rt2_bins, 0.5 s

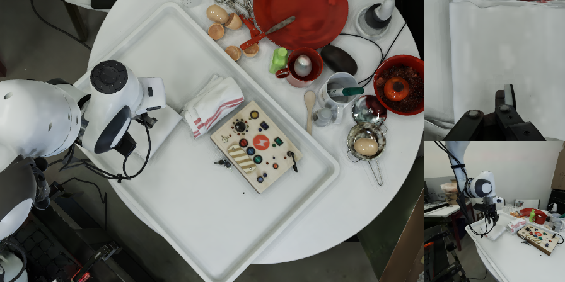R 485 68 77, 0 0 -100, -13 99 0, 48. Camera 417 -254 1312, 12 12 -99, 70 -72 0

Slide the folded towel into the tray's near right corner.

0 127 126 116 128 127 125 116
